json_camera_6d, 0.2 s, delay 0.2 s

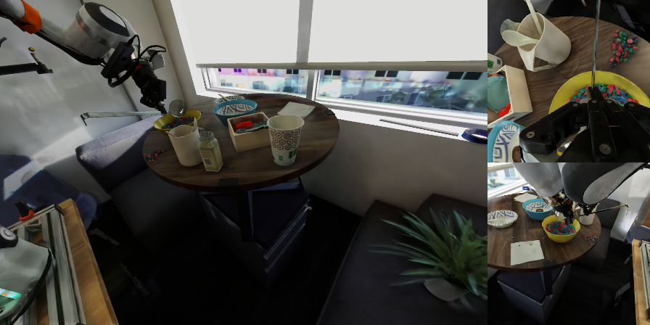R -280 -177 591, 46 89 -3, -77 42 47, 2. Camera 301, -11 -79 -60
{"arm": {"position": [-0.280, -0.177, 0.591], "rotation": [-0.431, 0.199, -0.880, -0.775, 0.419, 0.474], "gripper": 0.002}}

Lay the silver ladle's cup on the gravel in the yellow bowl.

{"arm": {"position": [-0.279, -0.171, 0.597], "rotation": [-0.425, 0.211, -0.880, -0.770, 0.428, 0.474], "gripper": 0.000}}
